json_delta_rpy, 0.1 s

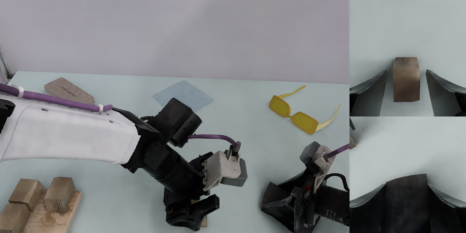R 336 -190 19, 54 80 -28, 82 -57 -4, 61. L 289 -28 34, -1 -63 -77, -100 0 1, 62. Camera -34 7 565, 75 3 -67, 5 -100 1

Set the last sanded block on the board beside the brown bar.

{"right": {"grip": 0.49}, "left": {"grip": 0.72}}
